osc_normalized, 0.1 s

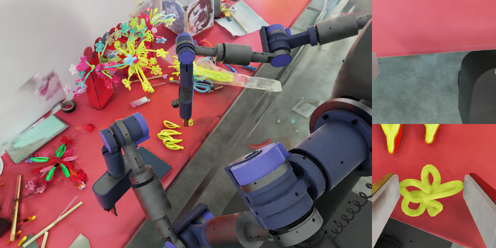R 501 41 53, 0 0 -100, 52 -85 -1, 48. L 422 473 127, 3 -1 -100, -2 -100 1, 90. Camera -18 769 1059, 38 -53 -76, -81 -58 0

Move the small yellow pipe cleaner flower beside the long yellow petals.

[0.102, -0.068, -0.008, 0.000, 0.000, 0.000, 0.04, 0.000, 0.000, 0.000, 0.000, 0.000, 0.000, -1.00]
